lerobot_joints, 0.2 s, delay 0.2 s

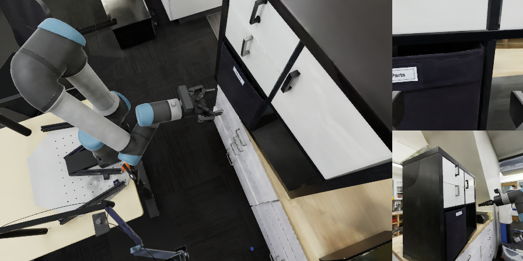R joints -227 -95 145 -211 -49 -13, 506 -105 369, 97 -7 -24, -7 -100 0, 85. Camera 275 -468 1231, 12 31 -94, 93 -38 -1
{"j1.pos": -226.9, "j2.pos": -95.4, "j3.pos": 144.9, "j4.pos": -210.6, "j5.pos": -48.5, "j6.pos": -12.9, "grip.pos": 100}

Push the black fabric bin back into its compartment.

{"done": true}
